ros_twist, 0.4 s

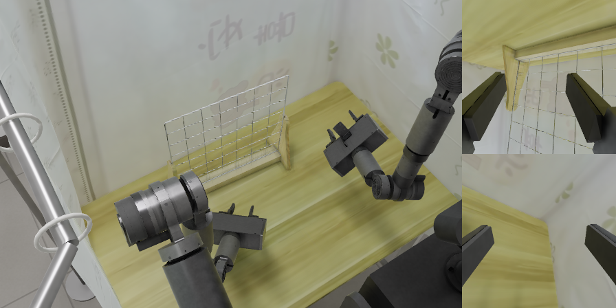R 514 -221 258, 84 -38 -40, -5 -78 62, 69. L 489 112 131, 60 -59 -54, 66 75 -7, 45. Camera -58 478 1364, 48 -29 -83, -52 -85 0

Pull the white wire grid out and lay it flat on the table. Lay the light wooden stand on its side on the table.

right_twist: {linear: {x: 0.053, y: 0.221, z: -0.084}, angular: {x: 0.53, y: -0.39, z: 0.52}}
right_gripper: {position: 0.069}
left_twist: {linear: {x: 0.087, y: 0.064, z: -0.007}, angular: {x: -0.33, y: -0.31, z: 0.76}}
left_gripper: {position: 0.045}
